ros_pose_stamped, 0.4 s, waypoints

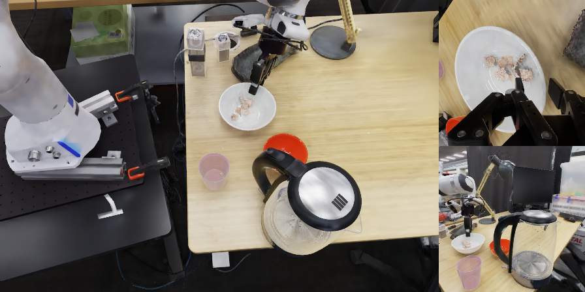R 503 20 44, -39 -34 -86, 63 58 -52, 39. Camera 260 -447 709, 13 43 -89, 96 -28 0
pose: {position: {x: 0.5030, y: 0.0199, z: 0.0443}, orientation: {x: -0.387, y: -0.882, z: 0.243, w: 0.114}}
gripper: {position: 0.0390}

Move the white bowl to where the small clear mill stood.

pose: {position: {x: 0.5082, y: 0.0163, z: 0.0363}, orientation: {x: -0.394, y: -0.879, z: 0.244, w: 0.110}}
gripper: {position: 0.0000}
